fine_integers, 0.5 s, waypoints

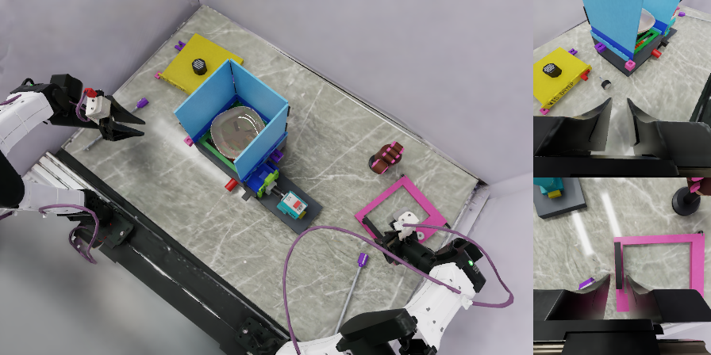R 422 -388 54, 23 69 -69, 95 -32 -1, 33. L 269 334 136, 58 -75 -31, -79 -61 0, 30. Camera 201 -149 883, 20 15 -97, 58 -81 0
42167,-38810,5397,-20480,-14679,-8757,3335,26940,33362,13606,19649,-9725,14319,2999

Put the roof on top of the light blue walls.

42534,-37807,3922,-20418,-14823,-8726,3354,26927,33403,13626,19659,-9724,14319,3016
